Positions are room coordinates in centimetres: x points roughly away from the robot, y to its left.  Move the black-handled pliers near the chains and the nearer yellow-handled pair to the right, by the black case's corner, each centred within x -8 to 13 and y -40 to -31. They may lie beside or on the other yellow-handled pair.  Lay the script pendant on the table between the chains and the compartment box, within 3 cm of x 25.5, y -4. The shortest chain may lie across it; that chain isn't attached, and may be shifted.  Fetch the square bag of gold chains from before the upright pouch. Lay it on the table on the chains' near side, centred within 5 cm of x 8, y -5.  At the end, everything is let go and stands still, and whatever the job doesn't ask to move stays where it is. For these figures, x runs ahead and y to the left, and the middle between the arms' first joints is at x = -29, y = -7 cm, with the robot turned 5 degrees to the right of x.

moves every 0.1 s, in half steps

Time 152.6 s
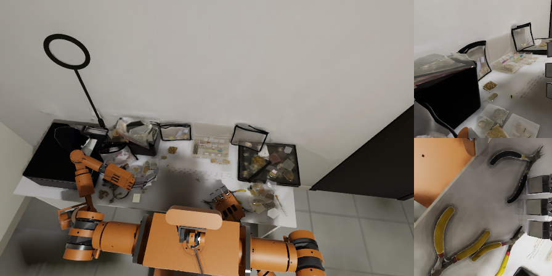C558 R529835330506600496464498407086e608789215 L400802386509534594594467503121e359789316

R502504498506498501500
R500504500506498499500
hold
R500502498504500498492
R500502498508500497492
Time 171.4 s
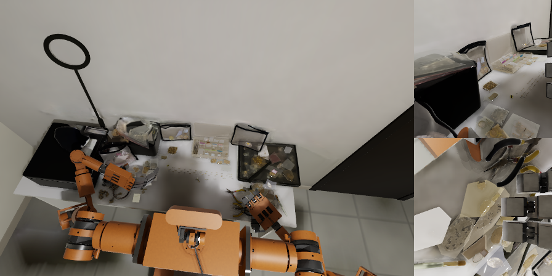C558 R577832330516598510478513403041e660763228 L400802386509534594594467503121e359789316

R508502501
R508502499500498502500
R508502499e514490515
R506500501
R504500500
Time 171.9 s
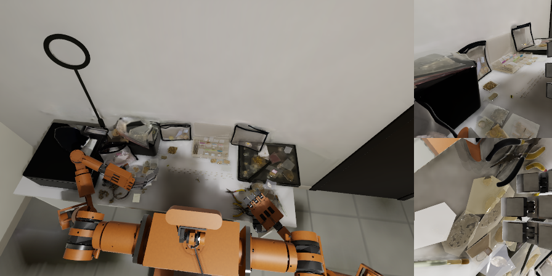C558 R580833330516598510479513403041e662762230 L400802386509534594594467503121e359789316

R504502500
R502504500
R502504500
R502504500500498500500e507496511
R502504500e509496511
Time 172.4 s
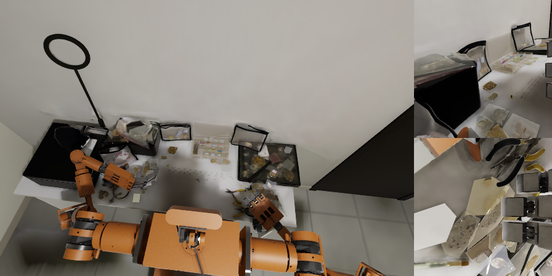C558 R579833330515598510480513403041e663762231 L400802386509534594594467503121e359789316

R502502502
R502502502
R502504500
R502504500
R500504500
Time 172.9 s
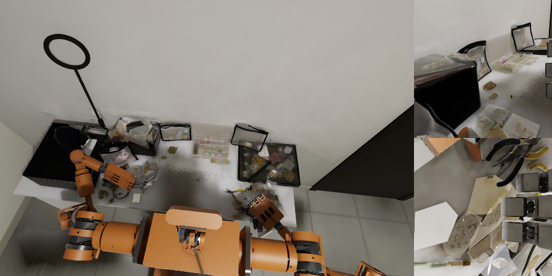C558 R580834330516598510480513403041e663762232 L400802386509534594594467503121e359789316

hold
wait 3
R500502500
R500504500
R500502502500500500515
R498498502500500500515
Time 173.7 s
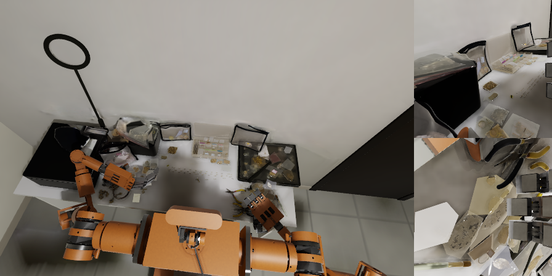C558 R580835330516598510480513403055e663762232 L400802386509534594594467503121e359789316

R496496498498500500517
R495496494496500500513
R495496492496500500517
R495496490494500501513
R497496492496500500508
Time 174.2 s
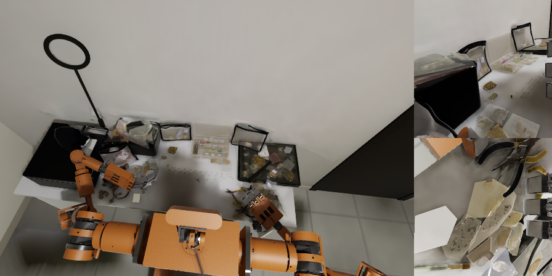C558 R579834329515599507480510402085e663761232 L400802386509534594594467503121e359789316

R499496494
R500488496
R500478498
R502466500502500500500
R504460500504500500500
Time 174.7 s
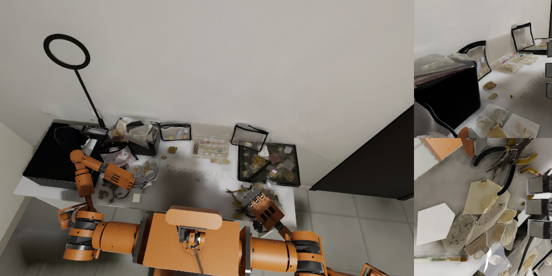C558 R579828329515599508480511403087e665758231 L400802386509534594594467503121e359789316

R504464502504500500500
R504470504504500498500
R502486502
hold
hold
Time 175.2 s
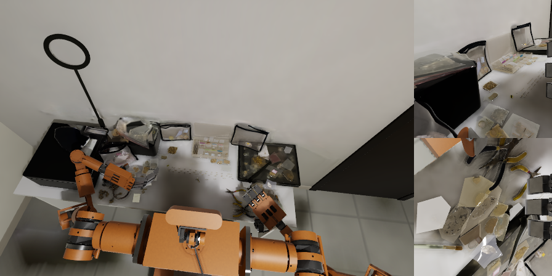C558 R579822329516598510480513403087e666754230 L400802386509534594594467503121e359789316

hold
hold
R506494499 L502498502500500500460
R510488499 L506498503500500500460
R512488501 L507496505500500500478e471486491
R508492501 L504498504500500500468e460482486
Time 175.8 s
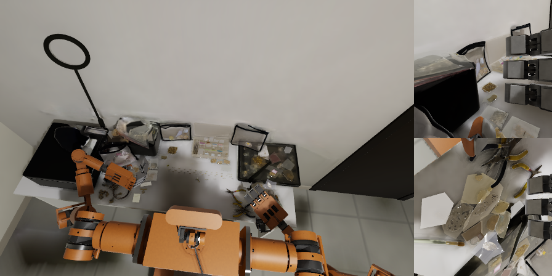C558 R581821329517598510480513403087e667752230 L402802387509534594594467503049e357788315

R506492499 L502496504500500500507
R506492499 L504498502
R508490501 L504498504e479488494
R508492499 L504498504e473486493
R506492499 L504498504
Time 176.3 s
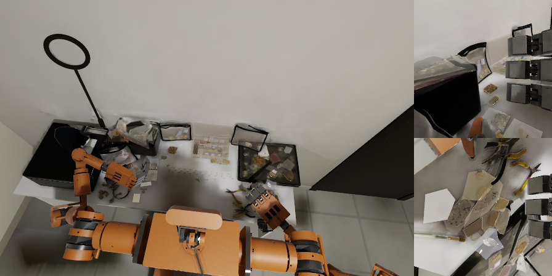C558 R583819329517598510480513403087e668749230 L403801388509534594594467503051e352785314

R504494500 L504498502
R504494500 L502498502
R504494500 L502498502e486490497
R502496500 Le481488494
R502498500 L502498502
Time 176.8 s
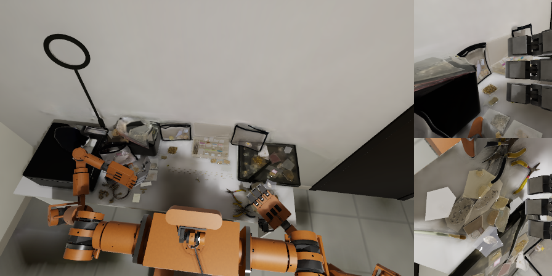C558 R584818329517598510480513403087e669747230 L404801388509534594594467503051e350784314

R504496502 L504498502
R504496502 L502498502
R504496500 L502498504
R502496500 L504498504
R502496500 L504498502
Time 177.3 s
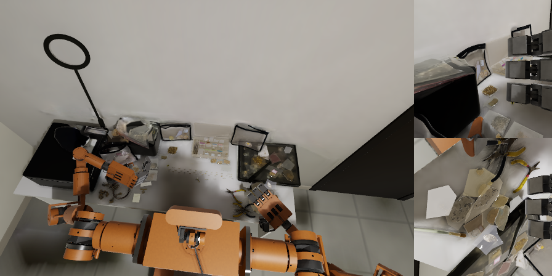C558 R585817329517598510480513403087e669746230 L404800389509534594594467503051e350783314

R502496500 L502498502e490492497
R504496500 L502500502e490492497
R504496500 L502500502
R502496500 L504498502
R502496500 L504498504
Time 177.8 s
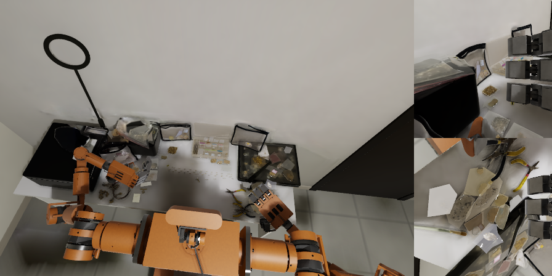C558 R586816329517598510480513403087e670745230 L405800389509534594594467503051e349782315

R502498500 L502498504
R502498500
hold
hold
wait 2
L504506502498496500500e504504498
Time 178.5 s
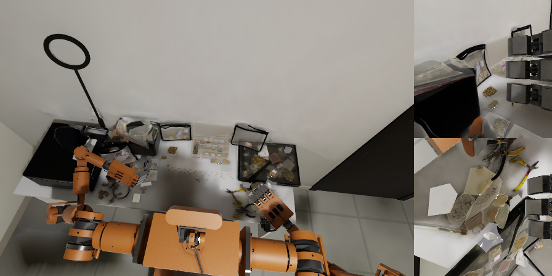C558 R586815329517598510480513403087e670744230 L406800390509534594594467503051e350783315

L513520509494488503500e514512495
L528536519488478505500e525522493
L539548526482470506500e537530490
L549554529478462504500e549536487
L559554532476454502500e559542482
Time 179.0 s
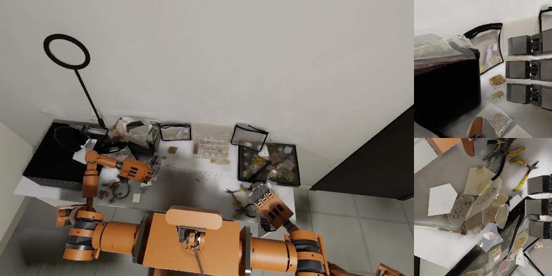C558 R586815329517598510480513403087e670744230 L415811396482548586590474534051e359789312

L563550532474448499500e566542477
L565540528475446494500e570540473
L565526524477446490500e572536473
L567514524478446484500e572532473
L562502522480450482500e568526473
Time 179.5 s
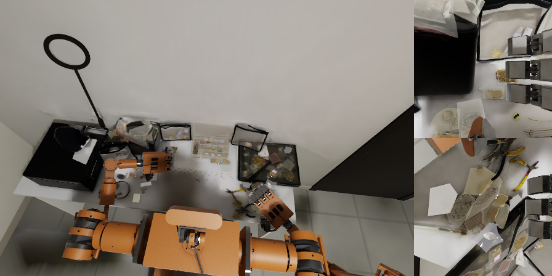C558 R586815329517598510480513403087e670744230 L432819403452569554560480578051e376799306

L554492517484456481500e562520478
L542486516490464483500e550514479
L531488511492474485500e539510484
L519492508495484490500e523504492
L506496503498494498500e508502497
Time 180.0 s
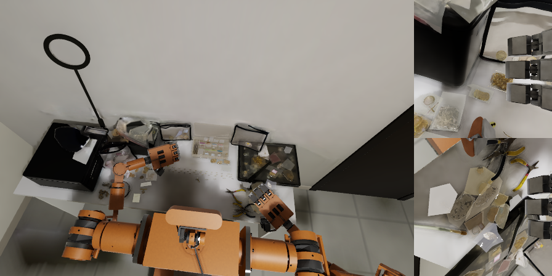C558 R586815329517598510480513403087e670744230 L440816406449579536536482592051e387802301

hold
hold
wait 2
L502502504498496498500e508502497
L507510513495484492500e527504491
L515518527490468485500e551506483
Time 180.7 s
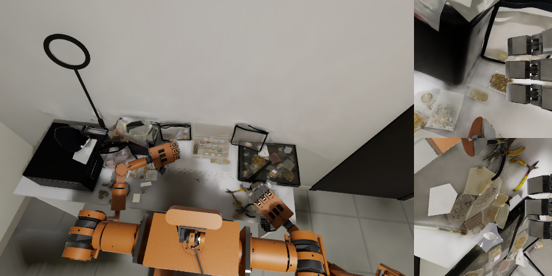C558 R586815329517598510480513403087e670744230 L442817408450581529527483595051e392802300

L520526536484456479500e574506481
L522528542484448478500e592502479
L524530542483442474500e604496474
L526530536481440472500e610488473
L525526530483442474500e610478475
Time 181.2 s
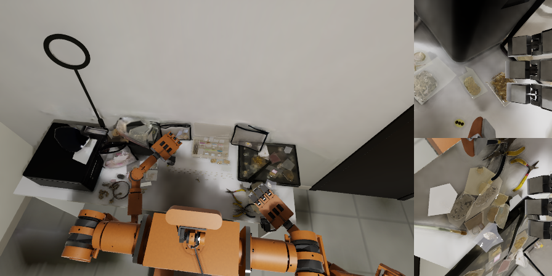C558 R586815329517598510480513403087e670744230 L448825417466594492475499597051e416801294

L522522524487446475500e604472476
L522516516490452477500e592468477
L517508510492460483500e575470483
L511504507495470488500e555474488
L506502503497482494500e531484493
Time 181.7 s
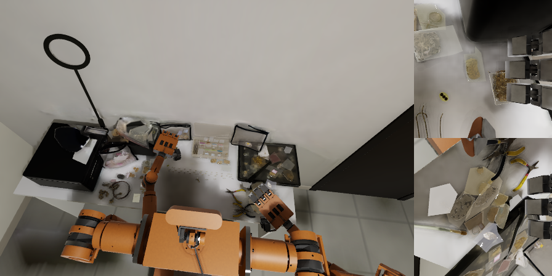C558 R586815329517598510480513403087e670744230 L452828421488596476443513581051e435795289

L502502500500494498500e512494497
hold
hold
hold
hold
L500502502
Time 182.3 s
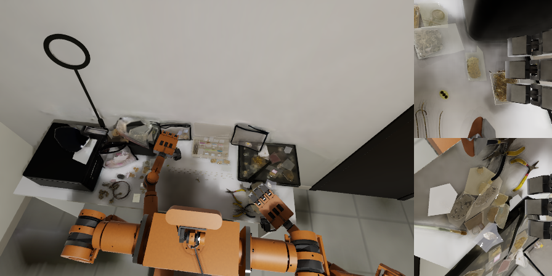C558 R586815329517598510480513403087e670744230 L452828421489596476442513580051e436794289

L498502502
L498504502
L500504502e472514505
L498504502e468516505
L494506503
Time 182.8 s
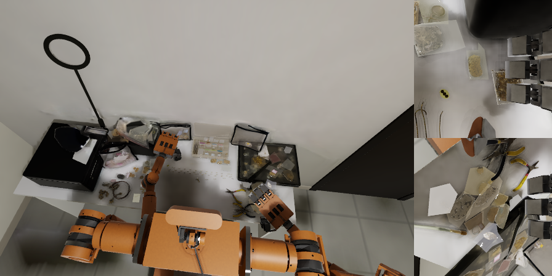C558 R586815329517598510480513403087e670744230 L452830421490596476442514580051e433796289

L498504502
L500504502
L500504502e478510504
L500504500e474510503
L496506500
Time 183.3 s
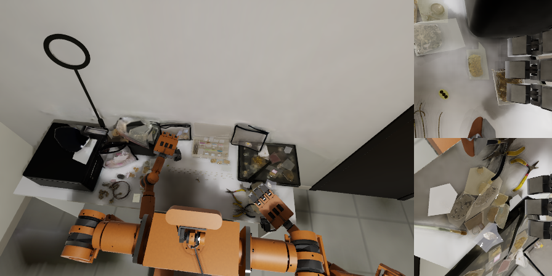C558 R586815329517598510480513403087e670744230 L452831421490596475442514580051e429797290

L498504500
L500504500
L500506500
L500504500e482506504
L500504502e480508504
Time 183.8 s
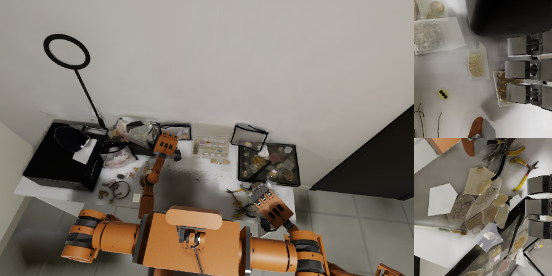C558 R586815329517598510480513403087e670744230 L452832421490596475442514580051e427798290

L496506502
L498506500
L500504500
L500504500
L500506500
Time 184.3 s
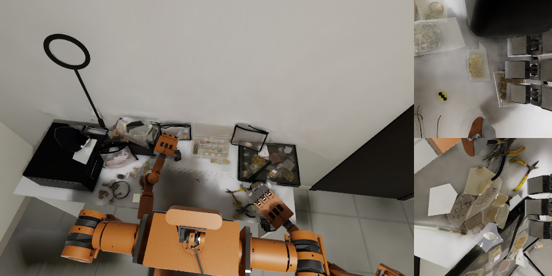C558 R586815329517598510480513403087e670744230 L452832421489596476441513580051e425799290

L500506500
L500504500e482506504
L500504500e482506504
L500500500500500500500
L500500500500500500500
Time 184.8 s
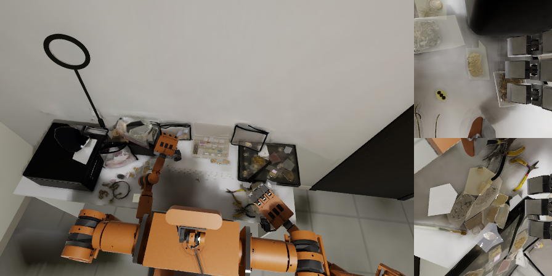C558 R586815329517598510480513403087e670744230 L452833422490597476441514580051e423800290

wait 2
L500504500
L500508500
L508506497
L517506492
L521504488
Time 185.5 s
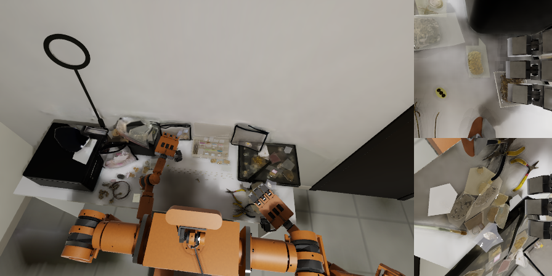C558 R586815329517598510480513403087e670744230 L454833421489597477441513580051e423799290

L523502486
L521502486
L521502484
L520502480
L518502478
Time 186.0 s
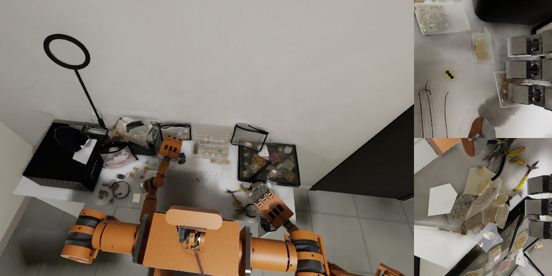C558 R586815329517598510480513403087e670744230 L459834417489597477441513580051e427798286

L516502478e500500482
L516502478e500500482
L514502479
L516502478
L516504478
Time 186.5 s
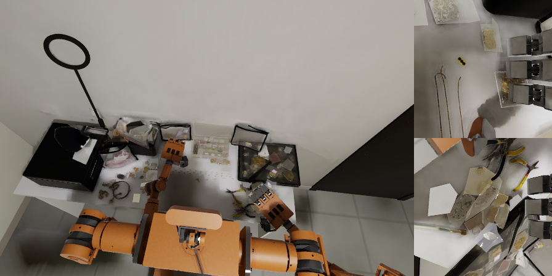C558 R586815329517598510480513403087e670744230 L463834411489597477441513580051e429797281

L518502478
L511502487
L509502489
L511502487
L511502487
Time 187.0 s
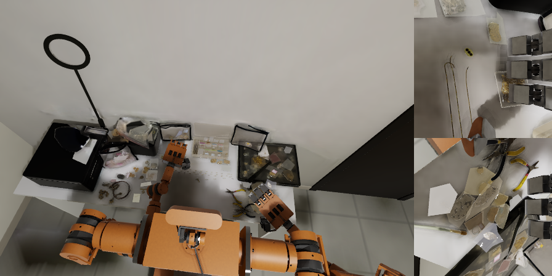C558 R586815329517598510480513403087e670744230 L466834408489597477441513580051e432796277

L505492491
L502482496
L500476500
L500474500e502500502
L500474500500500500530e498500502
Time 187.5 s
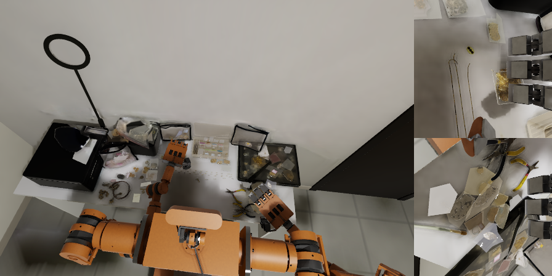C558 R586815329517598510480513403087e670744230 L468829406491596475442515580062e434795276

L496478500500500502530
L500482500500500502509
L500488500
L500494500e492504503
Le490506503
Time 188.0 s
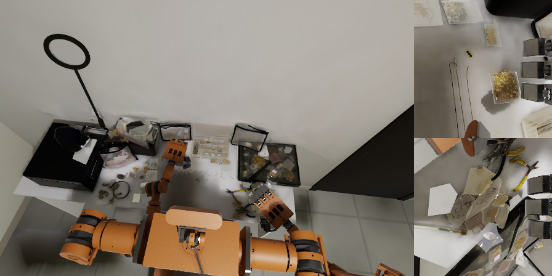C558 R586815329517598510480513403087e670744230 L468826406490596475441515580081e434795277

hold
hold
hold
L502498504504502500500e486508503
L509494513510508499500e457520514
L512490523518514500500e422534528
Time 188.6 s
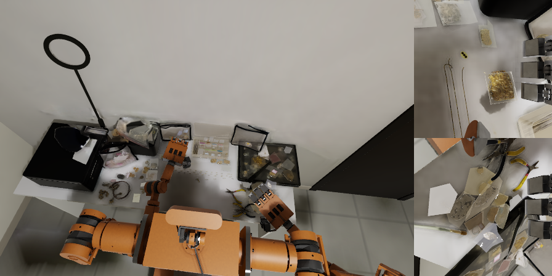C558 R586815329517598510480513403087e670744230 L469825408489598481445510583081e427797279

L511494527522520500500e390538541
L501502528520524502500e369534553
L484510526518522502500e359520560
L466518523515518505500e361506560
L450522523511514507500e377492554
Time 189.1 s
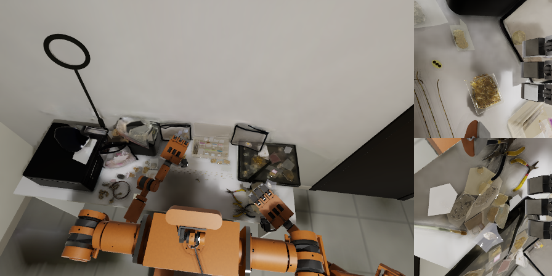C558 R586815329517598510480513403087e670744230 L466827415487599498461496592081e396803292

L448520521509510507500e402486544
L459512516507506505500e437488528
L485504508e473494513
hold
hold
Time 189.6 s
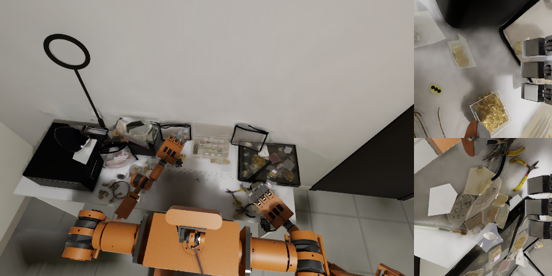C558 R586815329517598510480513403087e670744230 L459829417484599503465492593081e383801297

hold
hold
L502504498e498500502
L504512498e496498502
L504520498e494498505
L502516498e492498505
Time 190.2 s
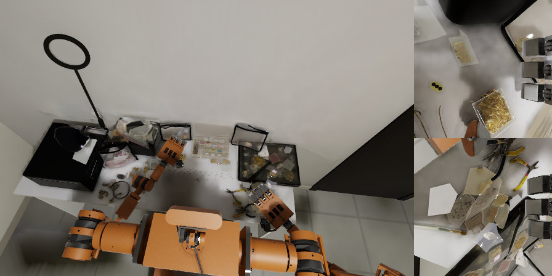C558 R586815329517598510480513403087e670744230 L460832417484599503465492593081e383801297

L500506500e496498502
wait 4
L500502498
L500502498
L500504496
L500504496
L502502496
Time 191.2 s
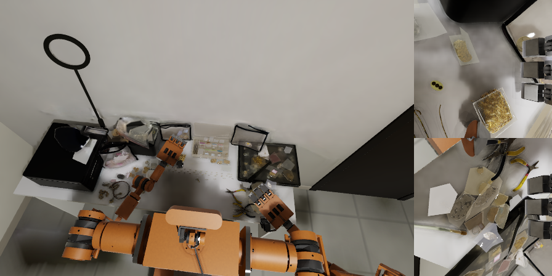C558 R586815329517598510480513403087e670744230 L460832417484599503465492593081e382801297

L502504496498498500500
L500504496
L500504496
L500504500
L500506500
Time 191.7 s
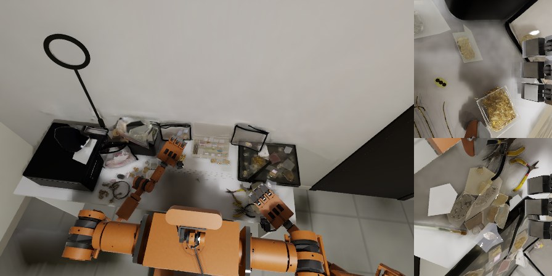C558 R586815329517598510480513403087e670744230 L460834416484599502464493593081e383801296

L500504500
L500504500
L500504500
L500506498
L500504498
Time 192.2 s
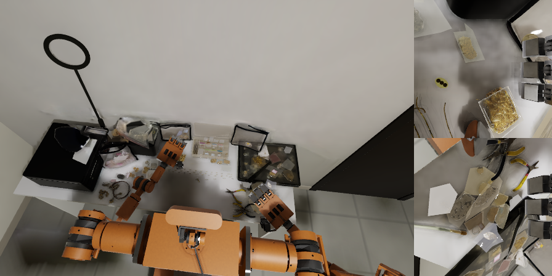C558 R586815329517598510480513403087e670744230 L460835416484599502464493593081e383801296

L500504500e491496507
L500506500e491496509
L500500500500500500500
L500500500500500500500
hold
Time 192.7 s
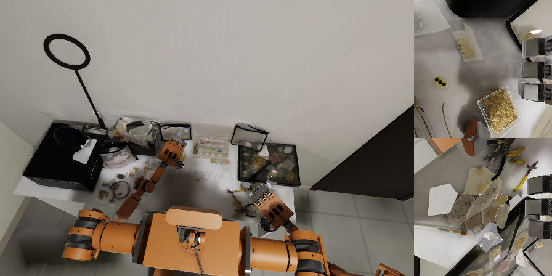C558 R586815329517598510480513403087e670744230 L460835416485599502464492593081e382801297

hold
hold
hold
L500502500496500498490
L500504500494500497490
L500504500494498497500
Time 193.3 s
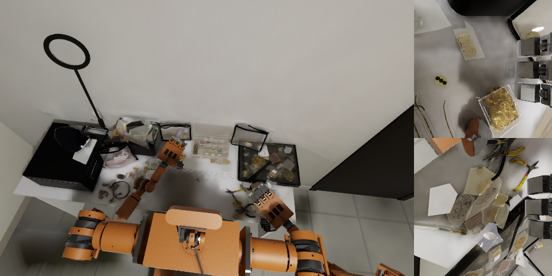C558 R586815329517598510480513403087e670744230 L460835416485599500464495593070e382801298

L500506498492498497500
L500506498492500497500
L500506498494500499500
L500504500494498499494
L500506498492498497494
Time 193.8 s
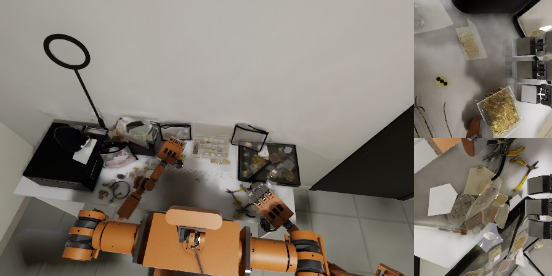C558 R586815329517598510480513403087e670744230 L460836416487599494463501593063e384801298

L500506496492500497500
L500508498492500497500
L500508498492500497500
L500506498494498497500
L502504498
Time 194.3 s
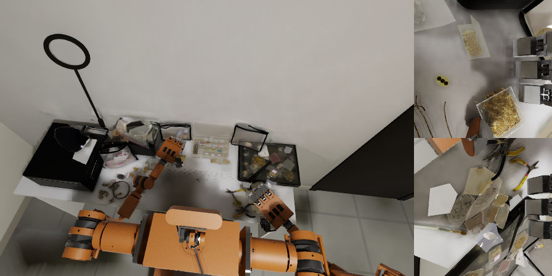C558 R586815329517598510480513403087e670744230 L459837417491599489461507592063e386802298

L502502498
hold
L500504496
L500504496
hold
L502504496498502500493
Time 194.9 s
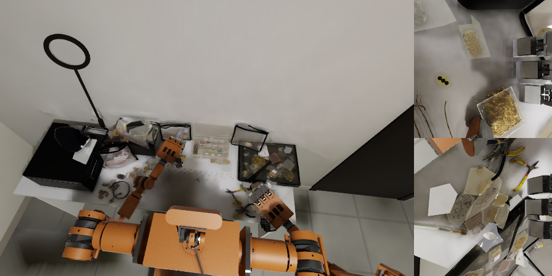C558 R586815329517598510480513403087e670744230 L460837416491599489461507592058e386802297

L501508494498502500493
L501508494498500500494
L501506494500500500492
L502504496
L500504498
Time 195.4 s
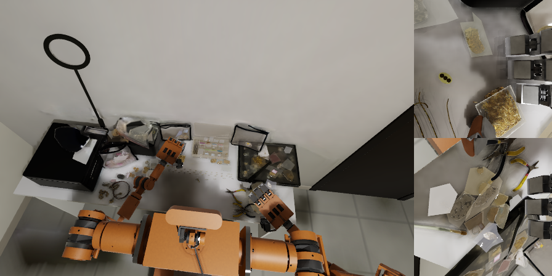C558 R586815329517598510480513403087e670744230 L460837416491599489462506592047e386802297

L500502498
L500500498
L500494498
L500490498
L500482498
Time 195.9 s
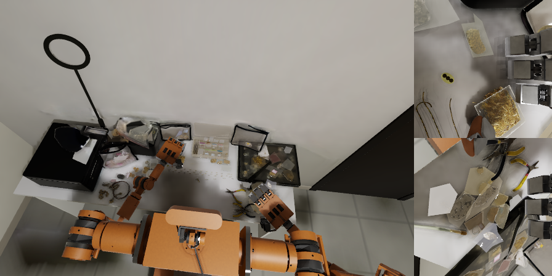C558 R586815329517598510480513403087e670744230 L460837415490599488462507592047e386802296

L502474498
L502484500
L500494500
hold
hold
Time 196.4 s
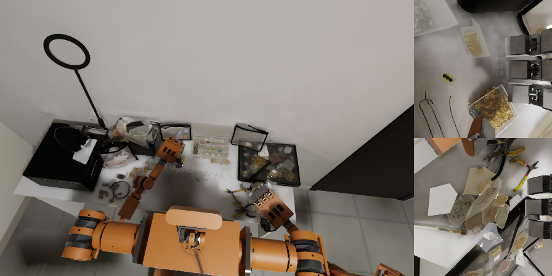C558 R586815329517598510480513403087e670744230 L460834414490599488462508592047e387802295

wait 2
L500488500508502503505
L498478500517502506505
L496484500515502507518
L496494496511502505520
L495502494506500501515
